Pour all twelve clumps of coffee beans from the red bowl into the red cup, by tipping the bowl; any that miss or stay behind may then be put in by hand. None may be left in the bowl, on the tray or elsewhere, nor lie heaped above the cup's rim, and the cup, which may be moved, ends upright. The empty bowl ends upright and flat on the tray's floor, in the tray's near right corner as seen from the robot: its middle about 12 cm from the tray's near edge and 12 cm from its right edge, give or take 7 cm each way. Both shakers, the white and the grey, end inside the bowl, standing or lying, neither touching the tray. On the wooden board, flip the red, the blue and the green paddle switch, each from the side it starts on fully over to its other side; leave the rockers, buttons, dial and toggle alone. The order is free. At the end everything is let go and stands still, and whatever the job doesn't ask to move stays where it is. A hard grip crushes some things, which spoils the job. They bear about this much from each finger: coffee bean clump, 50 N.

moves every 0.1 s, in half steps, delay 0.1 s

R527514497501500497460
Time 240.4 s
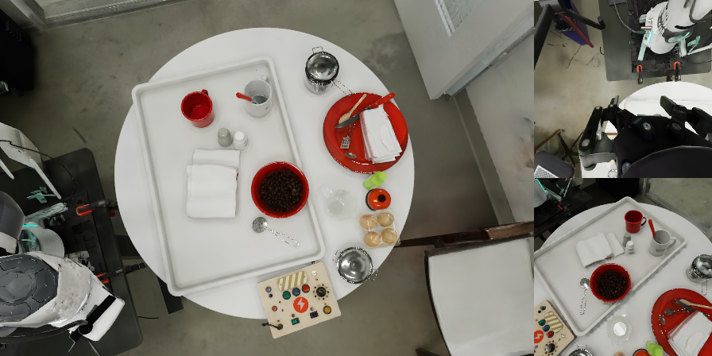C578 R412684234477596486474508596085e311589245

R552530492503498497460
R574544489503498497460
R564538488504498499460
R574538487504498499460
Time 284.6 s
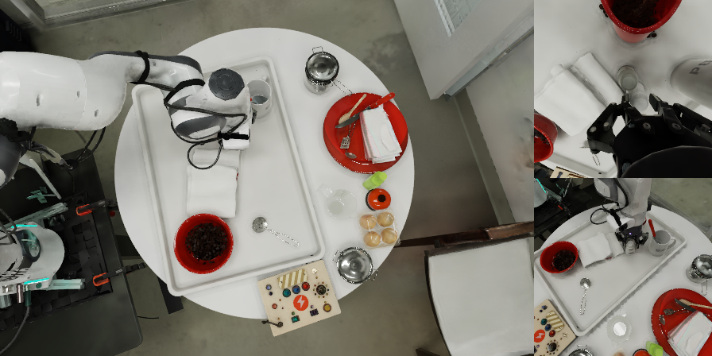C578 R479751336500600500563500577042e390618297

R497500499501500502462
R497500499501500502462
R497500499501500502462
hold
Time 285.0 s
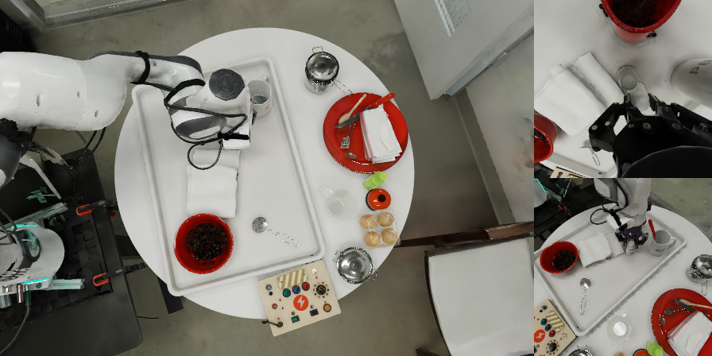C578 R479751336500600500563500577039e390618297

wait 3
R501474497
R506448498
R507414476
R507388453
R497400425
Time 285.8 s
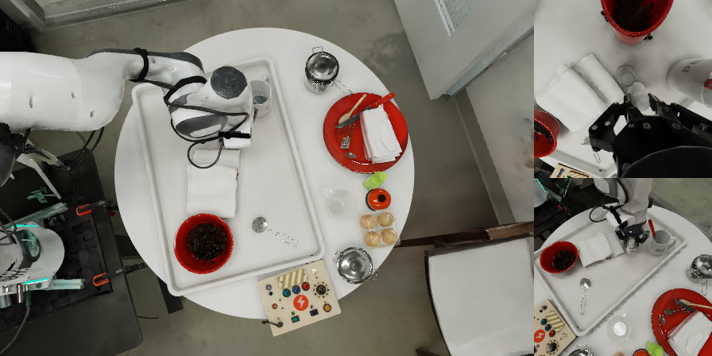C578 R480745336499600501564500577039e389615295

R483422404
R469448394
R459468389
R455478391495498498490
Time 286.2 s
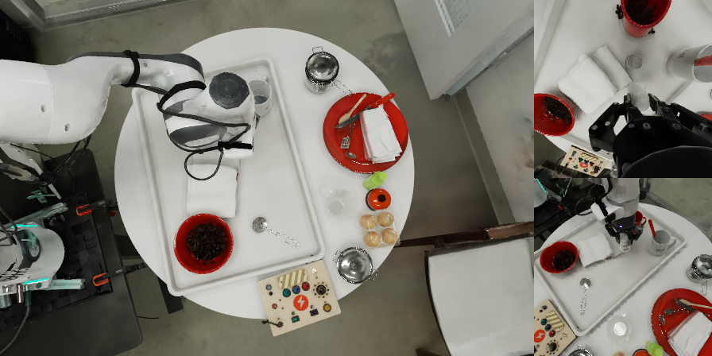C578 R481733325499600502564499577039e386607288

R458480394496498495490
R458482394496498495490
R460484393496498495490
R461484395498498494490
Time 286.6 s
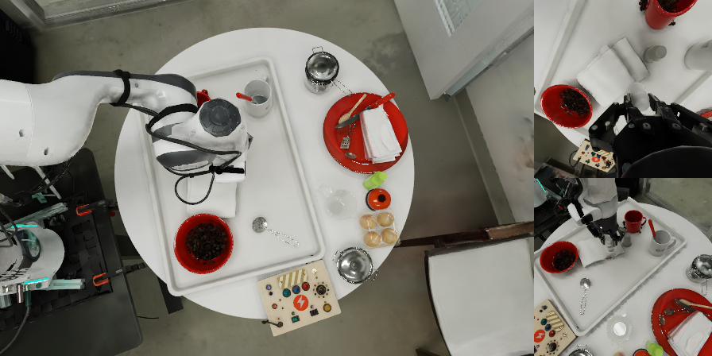C578 R476732311497600501564501577039e382601282

R462486397498498494490
R462486397498498494490
R462484399497498492490
R462484399497498492490
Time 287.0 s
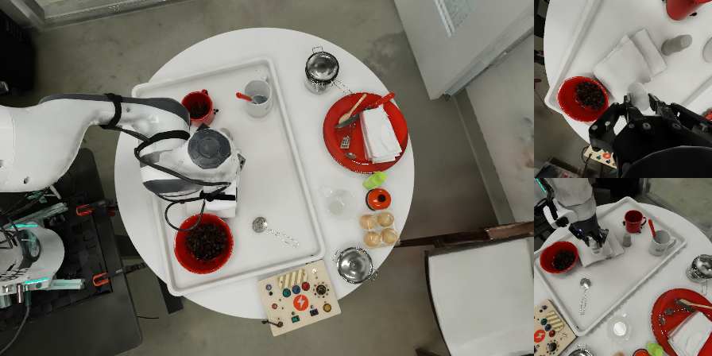C578 R472731296497600501564501577039e379597275

R462484397498498494490
R462486399498498494490
R464490398498498494490
R465496400498498494490
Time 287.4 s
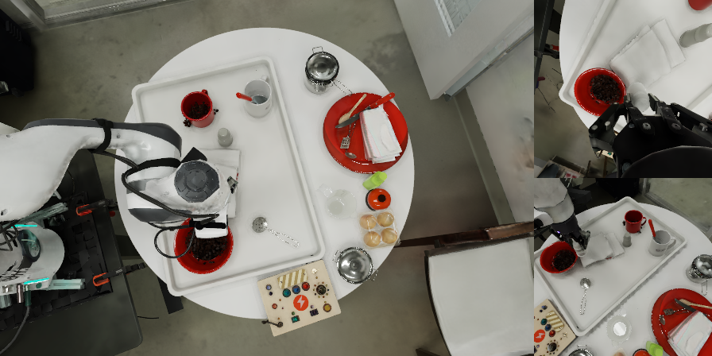C578 R468730284497600501564501577039e376593270

R466500404498498494490
R467514408498498494490
R468528409497498492490
R470536415497498492490
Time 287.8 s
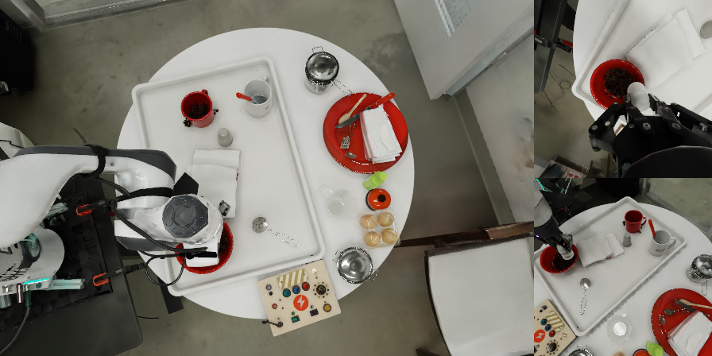C578 R463731268497600501564501577039e374591264

R475550437498498494490
R485554459
R496556476
R501554485
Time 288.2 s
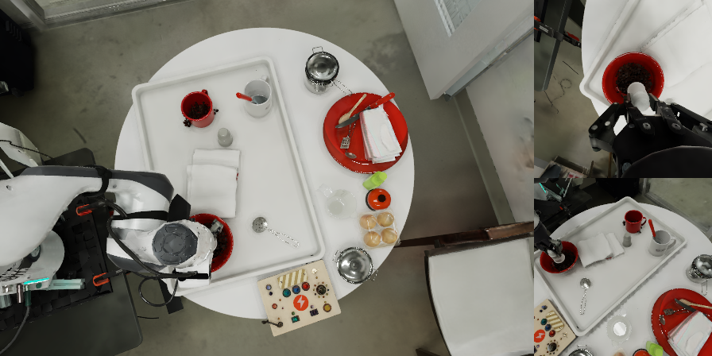C578 R459737259498600502563500577039e375592262

R504550488496500495490
R506542487496500495490
R506534487496500495490
R507528489
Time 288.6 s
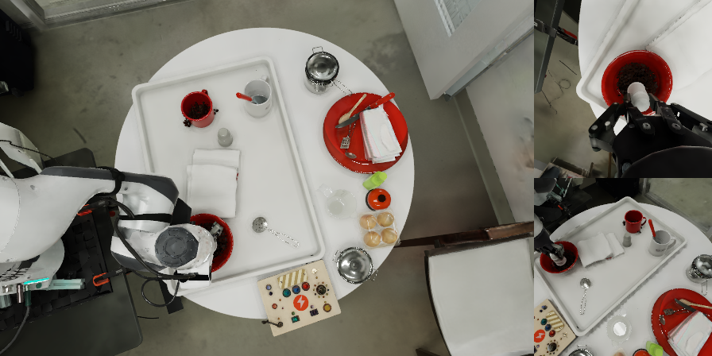C578 R458743258498600502563500577039e380594264

R509526490
R510526492
R510526492
R512520492
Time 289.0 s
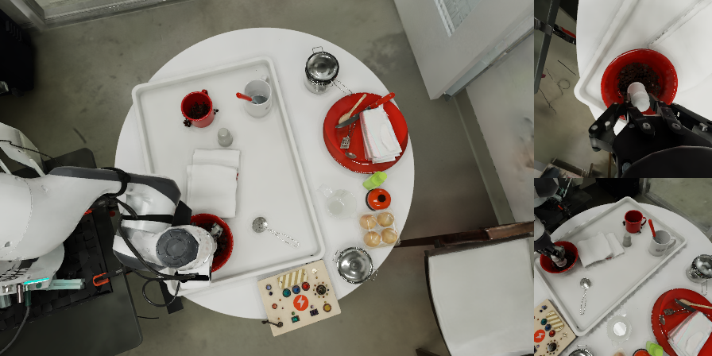C578 R458746258498600502563500578039e382596265

R512514492
R513510493
R514506493
R514506493
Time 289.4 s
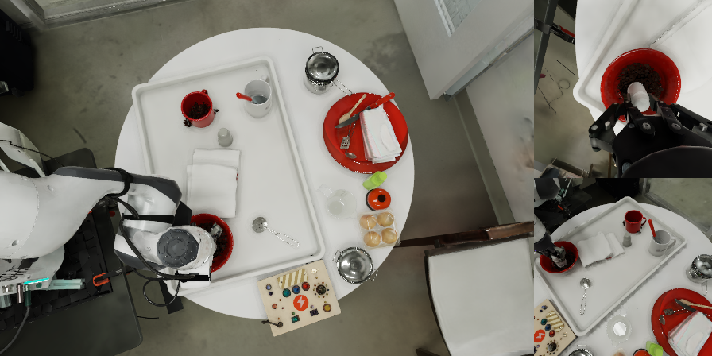C578 R457748258498600502563500578039e383596266

R514506493
R511506494
R508504497
R506502498
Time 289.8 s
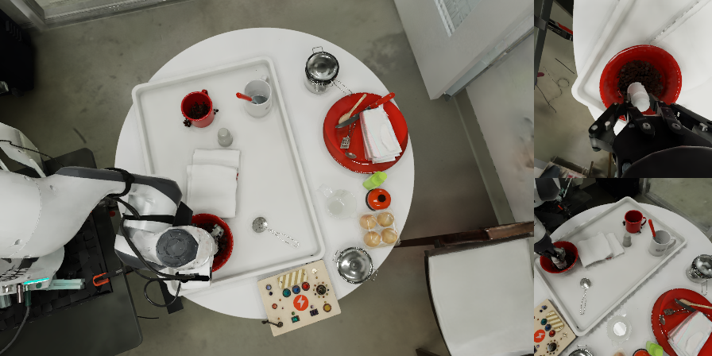C578 R458748257500600501563500577039e383597266

hold
hold
hold
hold
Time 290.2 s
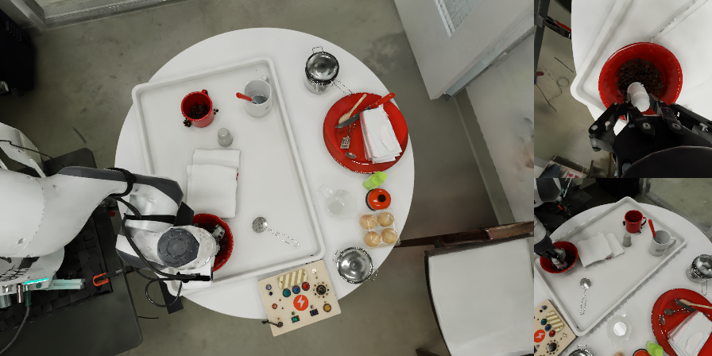C578 R459749257500600500563500578039e384597266

R498500501500500500518
R498500501500500500518
R498500501500500500518
R498500501500500500511
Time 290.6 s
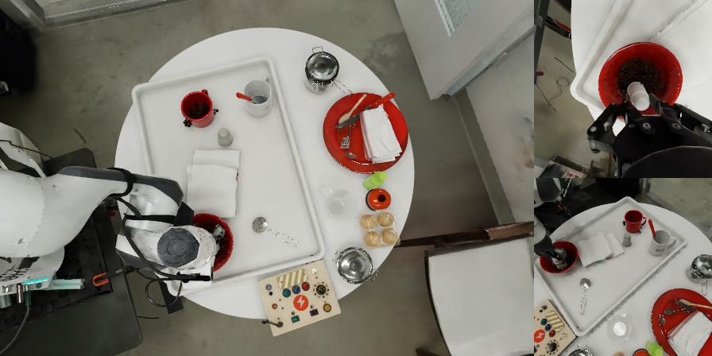C578 R459749257500600500563500577049e384597266

hold
hold
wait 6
R498464501
R498428501
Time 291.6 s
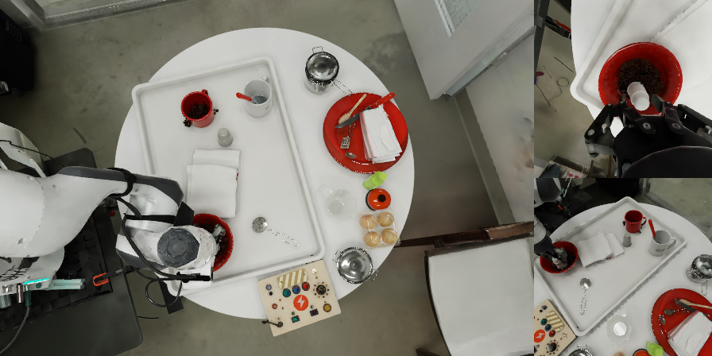C578 R459749257500600500563500578056e383597266

R499416528500496500500
R497414556501492502500
R493424577501490504500
R493446587501488504500
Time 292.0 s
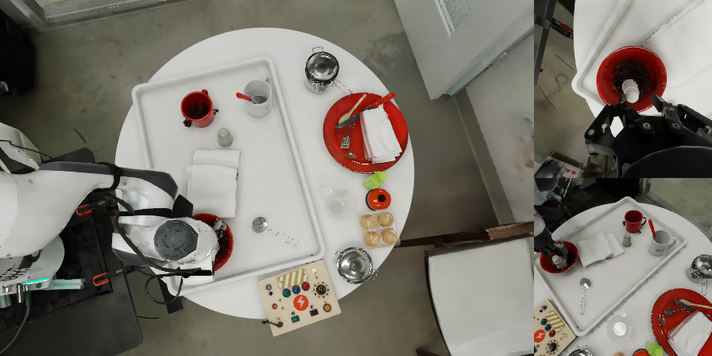C578 R461740261502600500560499580056e378594265

R495466589499486504500
R499478587499484503500
R500486566497488503500
R504492566497488503500
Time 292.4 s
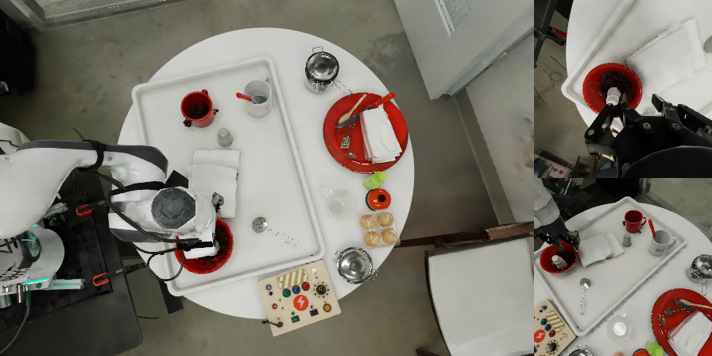C578 R461736276502600502553497585056e374592267

R508494569495488504500
R511498579495486504500
R511500566495490504500
R511504568493490505500
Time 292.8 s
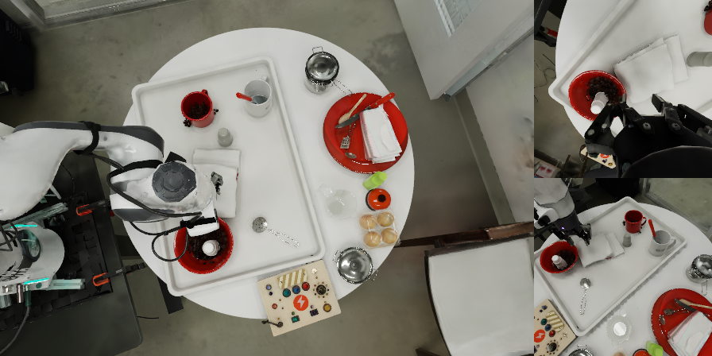C578 R461735288502600503546497588056e374592269

R514506569493488505500
R515506579493486505500
R514506565493488505500
R516506569493488505500
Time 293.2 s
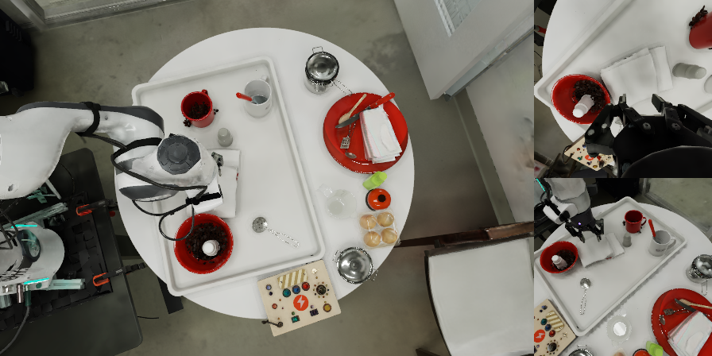C578 R462735300501600503540497592056e376594274

R516506571494488502500
R518506581494486502500
R516506564494490502500
R516506569492488503500
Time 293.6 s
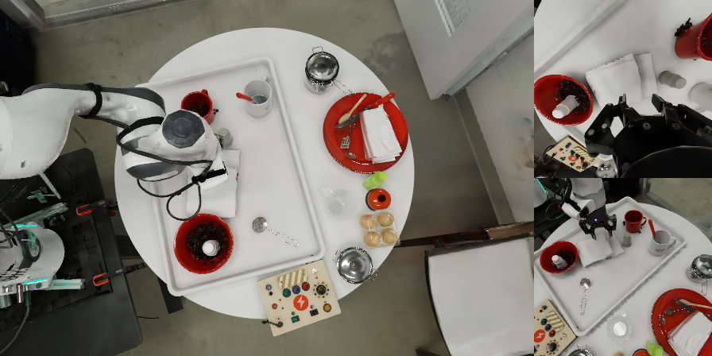C578 R463736312501600503532496595056e377597278

R516506571492488503500
R519504578492486503500
R519504565492490503500
R518506557492492503500
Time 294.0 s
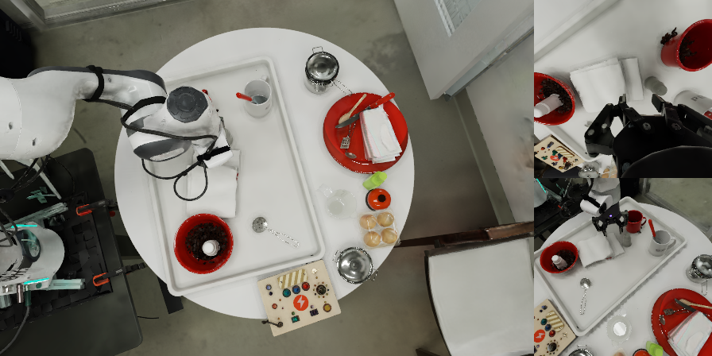C578 R464736324501600503525496597056e379599283

R519506546492492503500
R517504541492494503500
R516504535492494501500
R514502527492496501500
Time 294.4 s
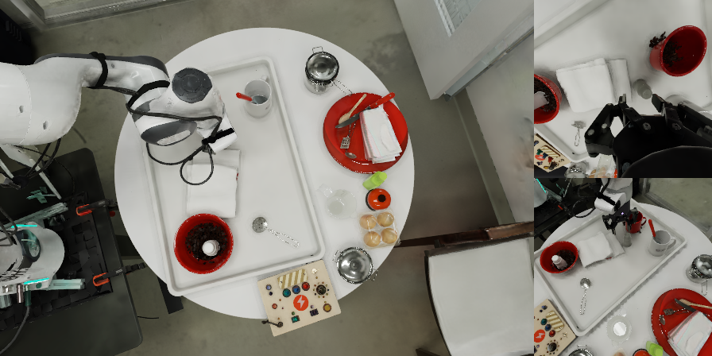C578 R465737333500600503520497598056e381602286

R514502521492496501500
R512500515492498503500
R511500513494498502500
R510500511494498502500
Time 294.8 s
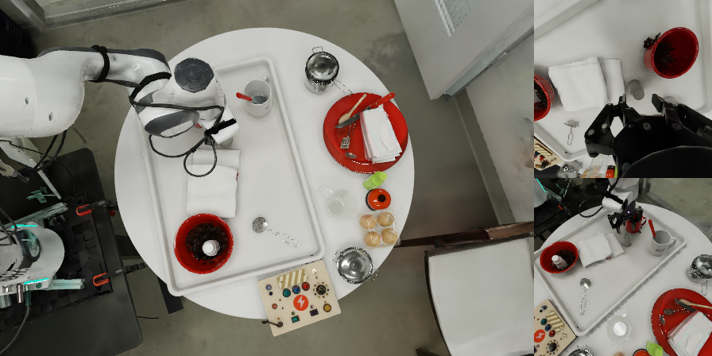C578 R466737338500600503517497598056e381604288

R510500511494498500500
R509500507492498501500
R509500501492500501500
R508500497492500503500
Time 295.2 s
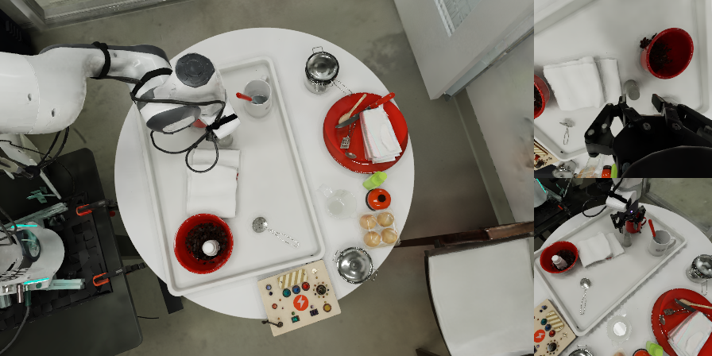C578 R466738340501600503515497599056e382605289

R508498493492502503500
R507498491494502502500
R507498491494502500500
R507498491494502500500
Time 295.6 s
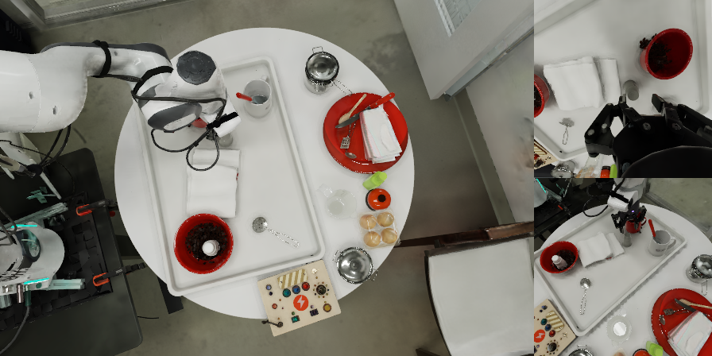C578 R466738341500600502515498599056e382605290

R508498493
R505500496
R503500497
hold
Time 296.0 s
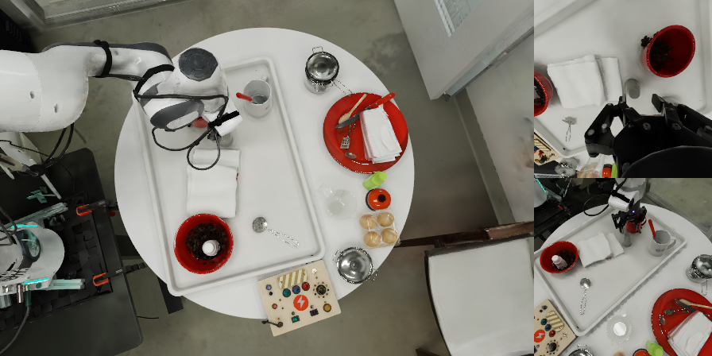C578 R467737340500600500516500599056e383606290

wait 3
R499520498
R499536498
R499548498
R502550499
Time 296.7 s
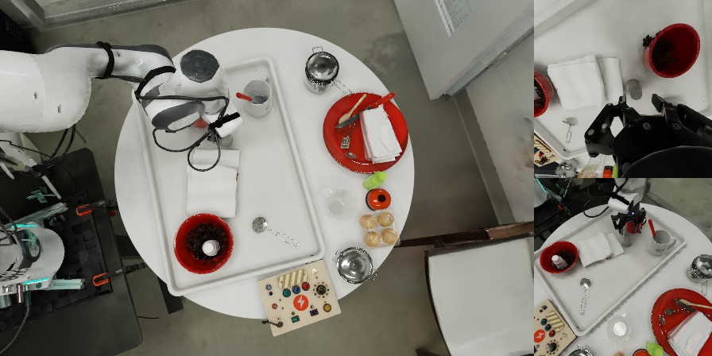C578 R467740339499600499516501599056e383607290

R503546503
R505536507
R505528509506500498500
R505522509506500498500
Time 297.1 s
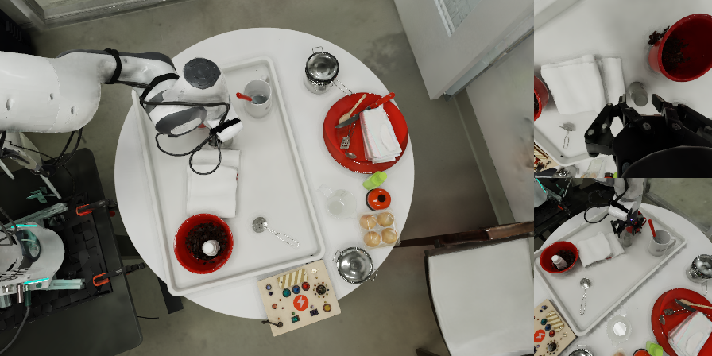C578 R466746338499600497516503599056e385609292

R506520511506500498500
R506520511506500498500
R506520511508500497500
R504516511508500497500
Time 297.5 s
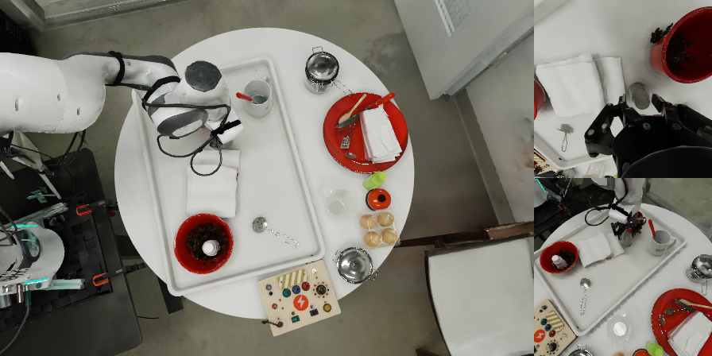C578 R466749338499600497516503599056e387611293

R504510511506500498500
R503506509506500500500
R504502511506500498500
R501502510506500500500
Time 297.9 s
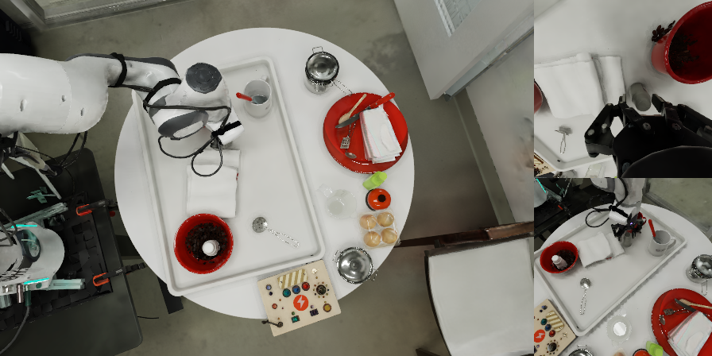C578 R467750338499600497516503599056e387612293

R501502510506500500500
R501502508506500500500
R502502506
hold
hold
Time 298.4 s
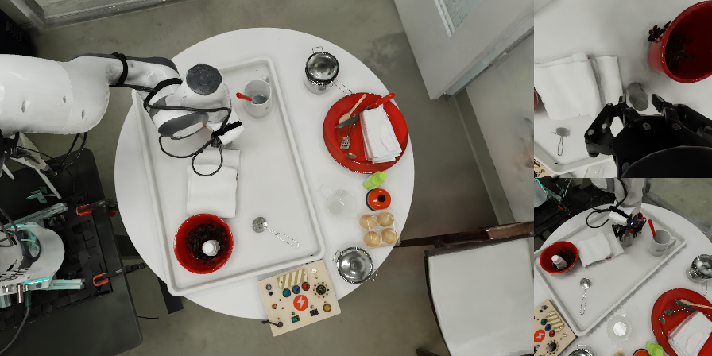C578 R467750339499600500517500599056e388612293

hold
hold
hold
R497500499500500500460
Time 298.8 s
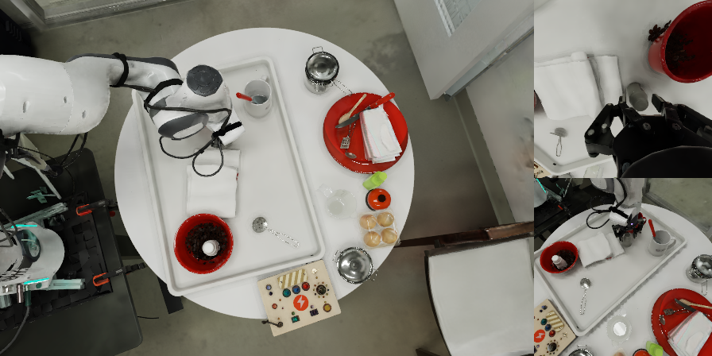C578 R467751339499600500516500599056e388612293

R499500498500500500460
R499500498500500500460
R499500498500500500460
R497500499500500500465
